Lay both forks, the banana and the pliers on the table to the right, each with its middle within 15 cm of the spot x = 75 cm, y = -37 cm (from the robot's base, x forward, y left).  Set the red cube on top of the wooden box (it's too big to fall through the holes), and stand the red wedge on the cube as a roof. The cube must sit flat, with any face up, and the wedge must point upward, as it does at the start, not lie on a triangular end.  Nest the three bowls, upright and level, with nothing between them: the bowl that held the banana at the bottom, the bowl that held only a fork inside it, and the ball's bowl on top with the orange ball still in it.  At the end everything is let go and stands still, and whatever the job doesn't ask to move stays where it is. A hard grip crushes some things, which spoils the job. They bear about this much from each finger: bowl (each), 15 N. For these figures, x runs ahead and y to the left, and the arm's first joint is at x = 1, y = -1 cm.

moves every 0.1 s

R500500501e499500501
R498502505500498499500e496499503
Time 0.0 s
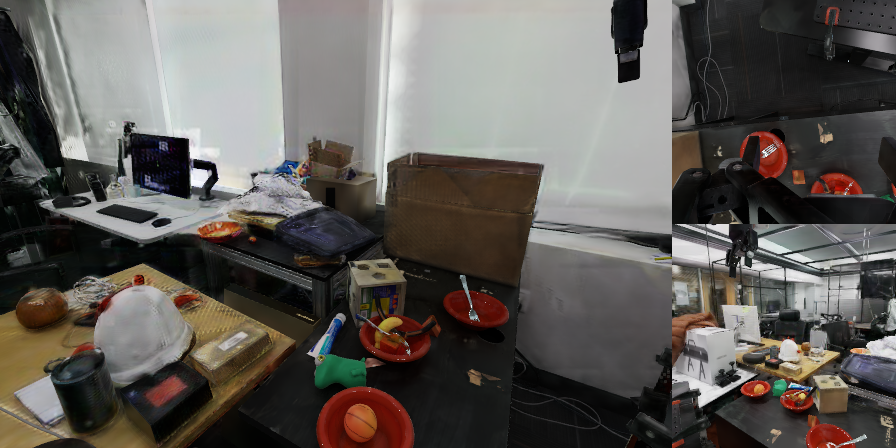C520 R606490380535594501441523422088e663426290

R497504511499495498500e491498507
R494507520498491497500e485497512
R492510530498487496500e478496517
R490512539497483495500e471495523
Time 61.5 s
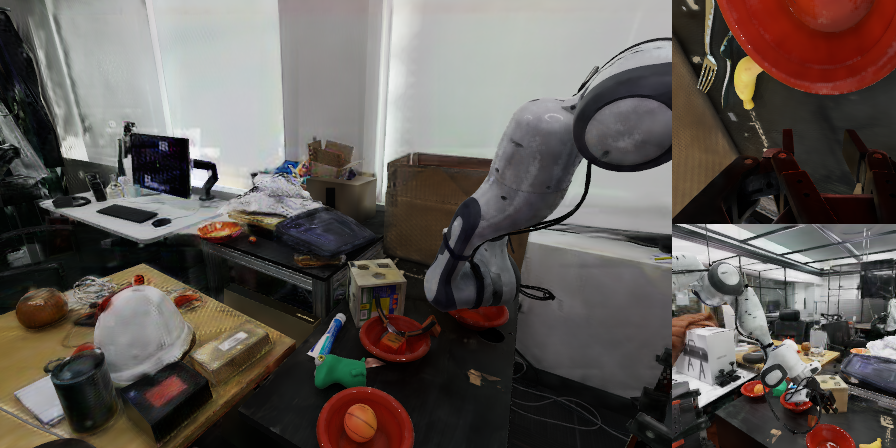C520 R580622460507577564438553443042e588495352

R492484455496480480500
R492486455496481480500
R492487456495481480500
R494489459495481480500
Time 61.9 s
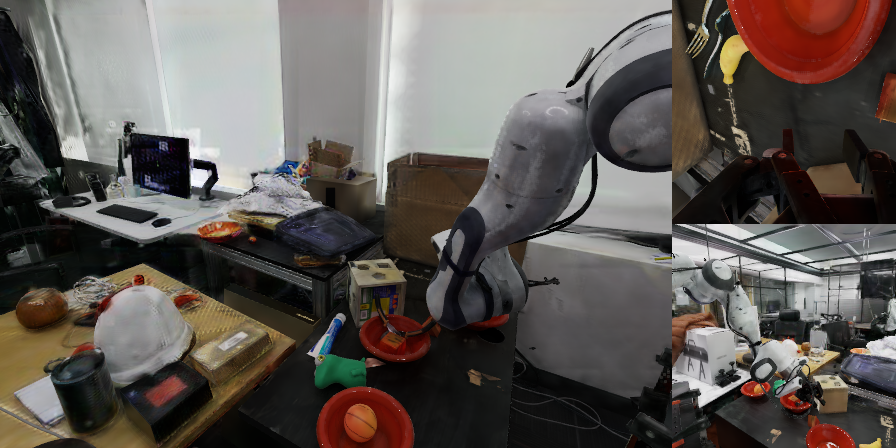C520 R574619448507576565461562432042e581492341

R495490463495481480500
R497491466495481480500
R497491467495481480500
R496492467495482480500
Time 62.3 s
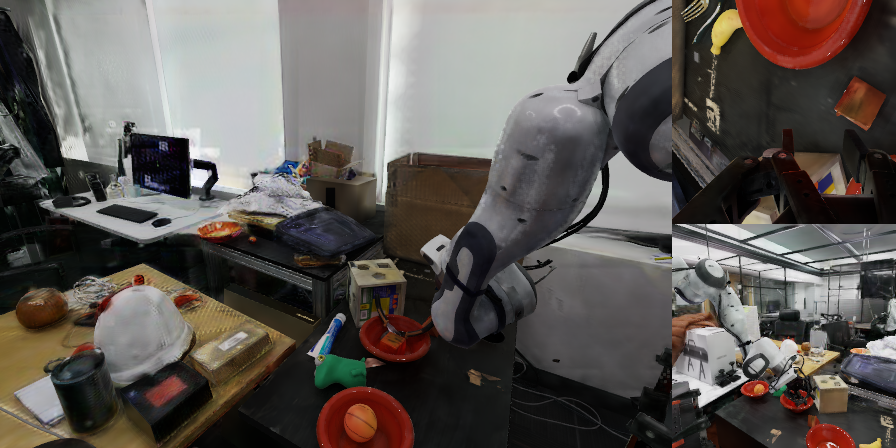C520 R569618438508576565488565425042e576491329

R496492467495482480500
R495492466495482480500
R494493466495481480500
R495494466496482480500
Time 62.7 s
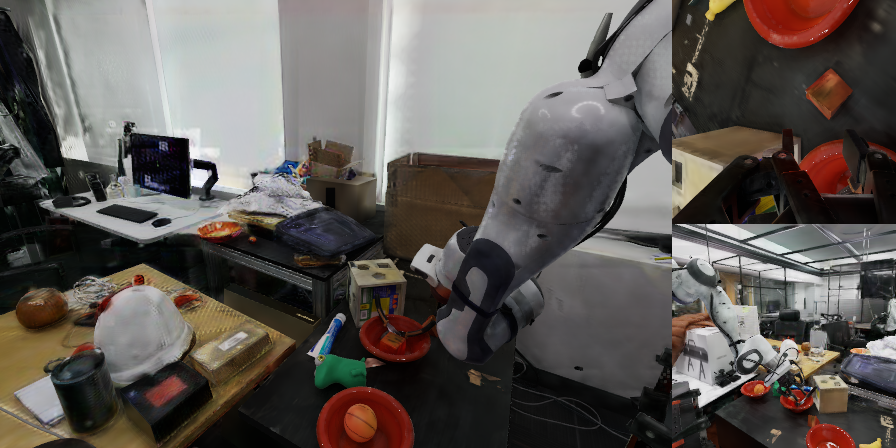C520 R564617428509577564515562423042e573490318

R496494469496483481500
R500494477497488485500
R502495482498490487500
R503495487499491488500
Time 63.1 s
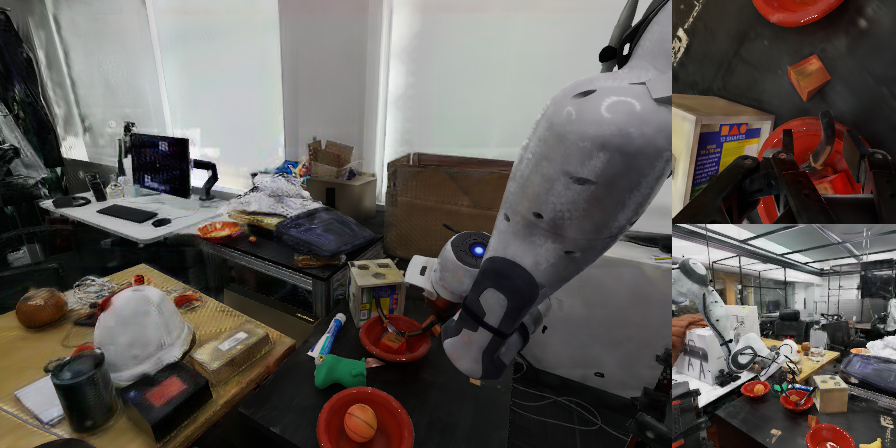C520 R560617419509577563534557426042e572489308

R504496490499492489500
R504496491499493490500
R505496493499495492500
R505496494499496492500
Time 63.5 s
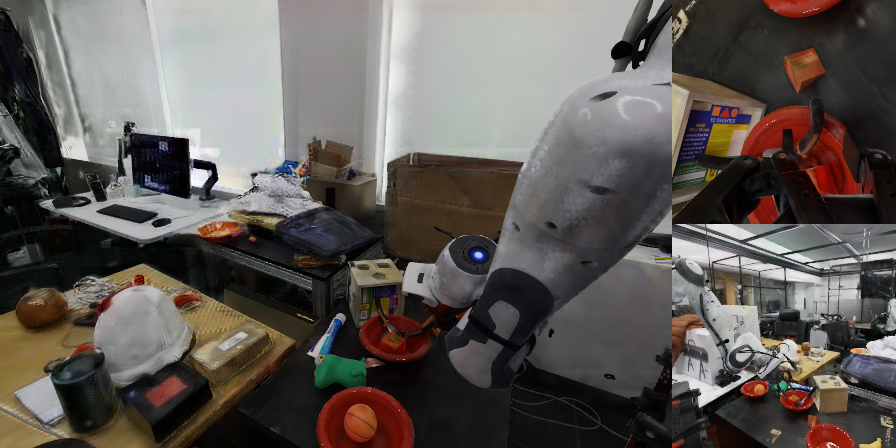C520 R559617416509577564544554428042e571489304

R505496495499496492500
R505496495499496492500
R505496495499497493500
R506496497500498494500
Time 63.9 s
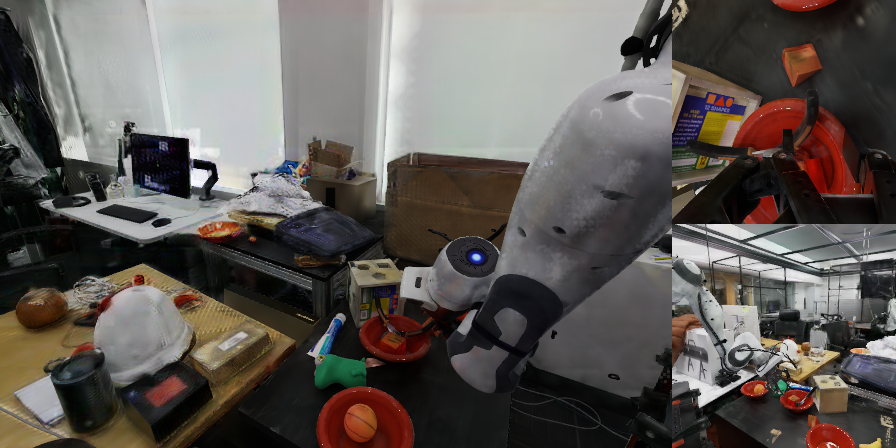C520 R557617413510577563550551430042e571489301

R507496500500500496500
R508496502500500496500
R509496503500501497500
R509496504500501497500
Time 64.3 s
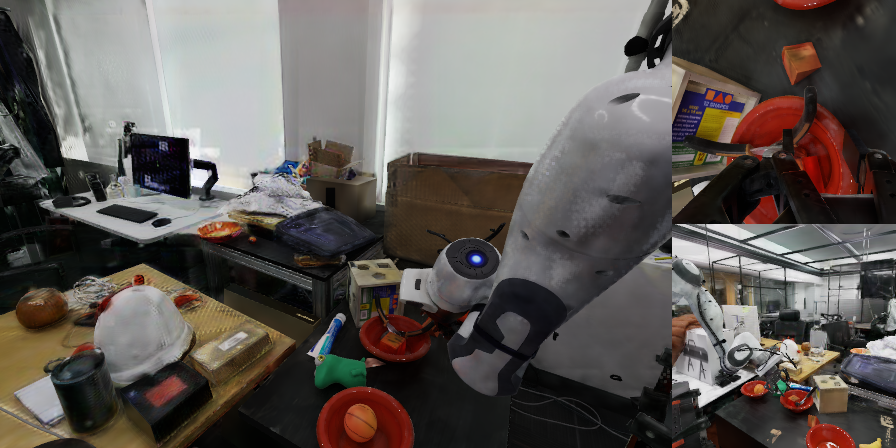C520 R557617413510577564551551431042e571490300

R509496503500501497500
R507496503
R504498501
R502499499
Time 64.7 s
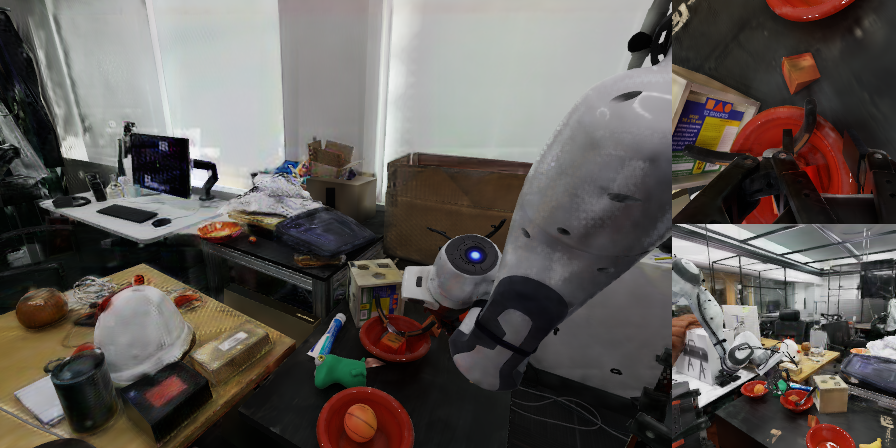C520 R559616414512576564552550430042e572489300

hold
hold
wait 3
R501508508
R503516516
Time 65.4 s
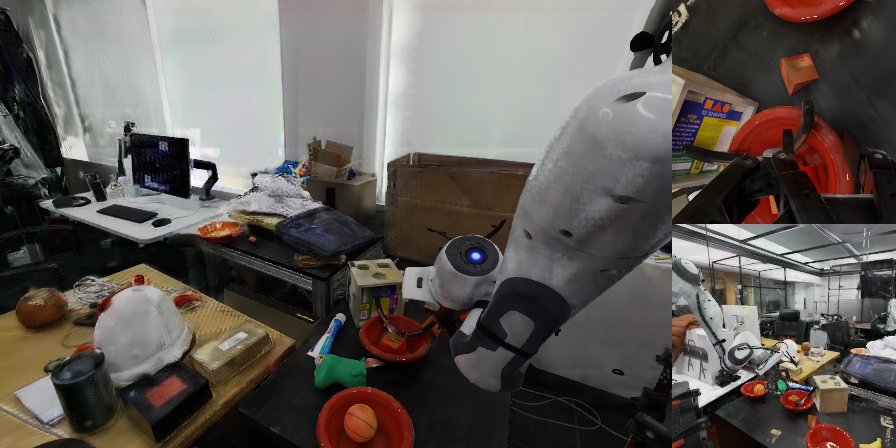C520 R560616414513576564552549431042e571490300

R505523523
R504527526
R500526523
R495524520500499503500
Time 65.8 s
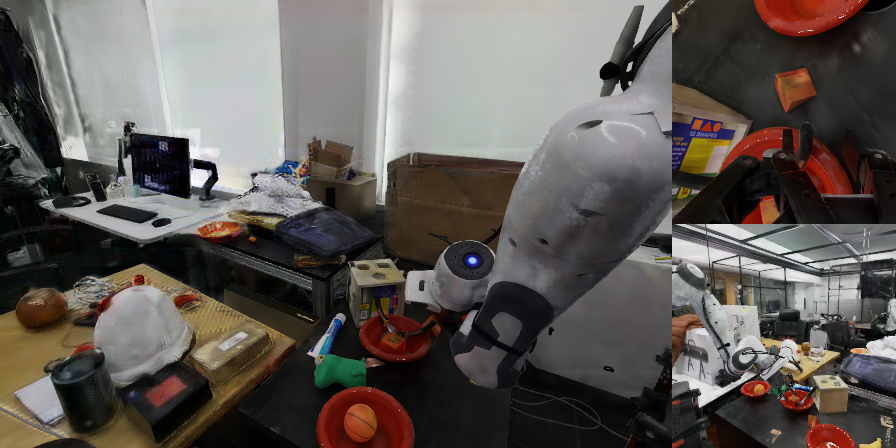C520 R564621419515576563552548429042e571494305

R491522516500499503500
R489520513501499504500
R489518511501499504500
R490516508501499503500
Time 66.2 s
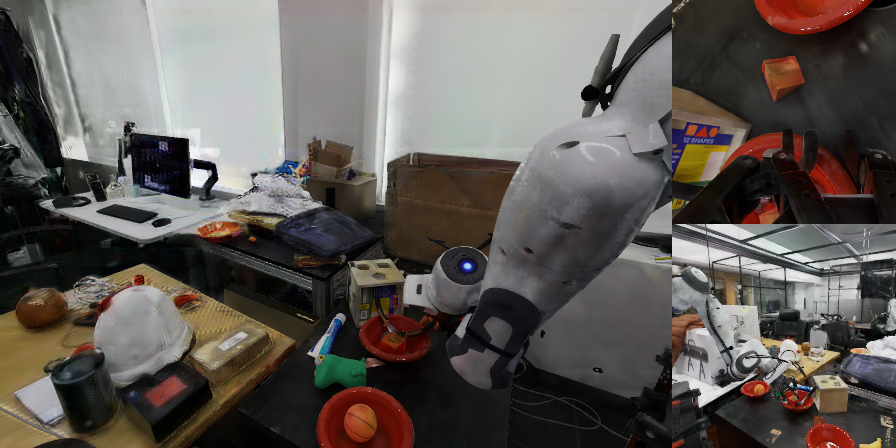C520 R564625422515576563552548429042e570498308

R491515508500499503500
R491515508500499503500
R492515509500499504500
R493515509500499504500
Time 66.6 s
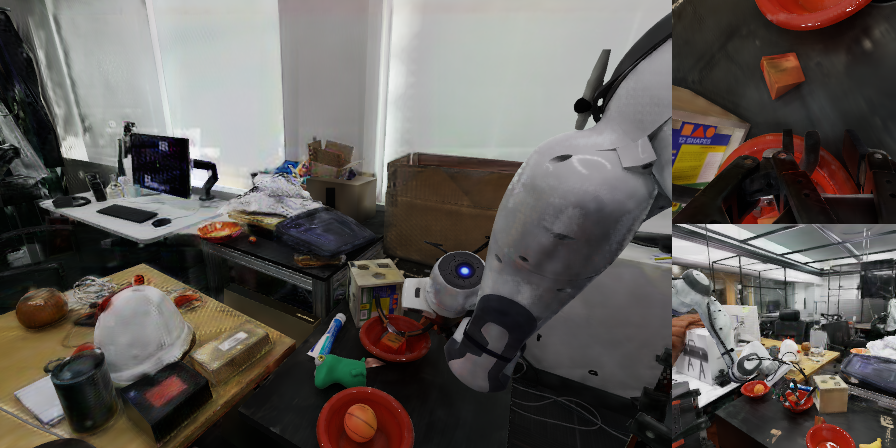C520 R564627423515576563553548430042e570500309

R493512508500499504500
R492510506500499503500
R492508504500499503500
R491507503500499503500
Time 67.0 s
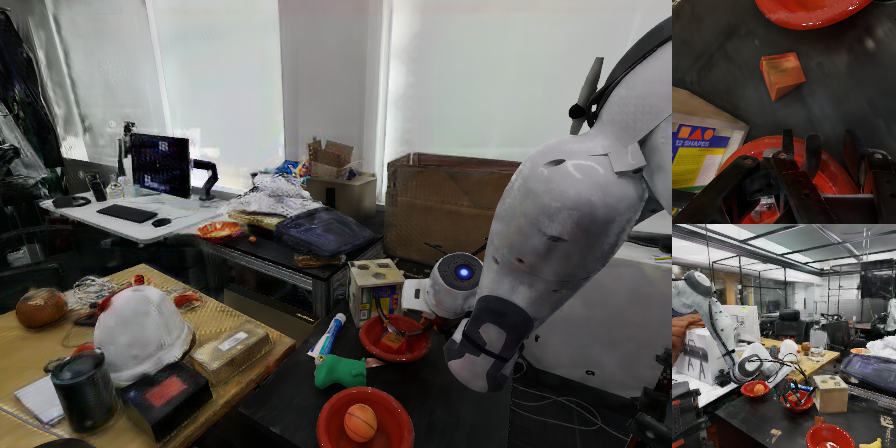C520 R564628424515576563553548430042e570501311

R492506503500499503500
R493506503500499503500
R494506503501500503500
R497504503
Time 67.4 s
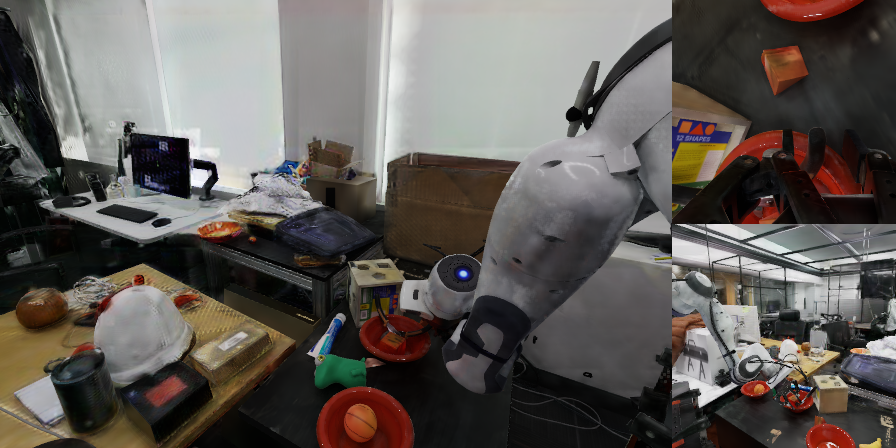C520 R562630424513576563552549430042e570502312

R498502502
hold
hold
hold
